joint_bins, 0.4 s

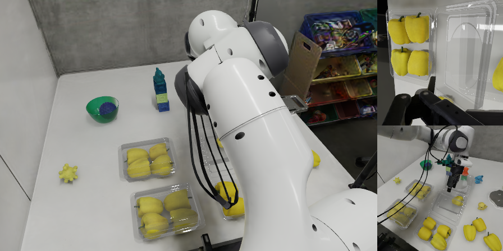R joints 14 58 -39 -72 28 93 66, 611 -133 203, -43 6 -90, 90 -1 -43, 87. Camera -112 214 860, 73 -19 -66, -26 -97 0

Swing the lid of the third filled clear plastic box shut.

120 141 131 149 129 117 131 254
